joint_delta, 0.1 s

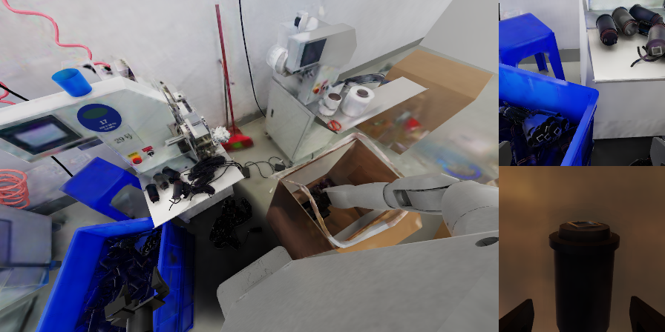R joints -13 -57 76 62 4 2 35, 214 -498 -294, -17 12 -98, 98 1 -17, 62. L joints -51 1 17 -132 9 13 11, 315 326 130, 94 1 -35, 1 -100 -1, 89. Torso joints -327. Base. Head -30 58. Camera 182 22 741, 46 -27 -85, -49 -87 1

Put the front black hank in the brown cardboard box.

R500454496570491475514501 B500500500
